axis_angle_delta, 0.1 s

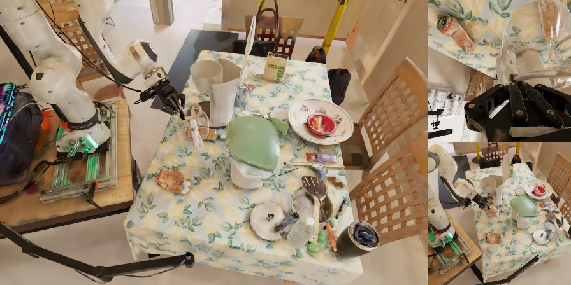R 397 -63 218, 41 -63 -67, 83 56 -2, 5. Camera 343 -814 932, 16 62 -77, 97 -24 1

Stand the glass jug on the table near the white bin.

position: 1.8 -4.2 0.2; rotation: -0.20 0.19 -0.96 6.2; gripper: 0.0
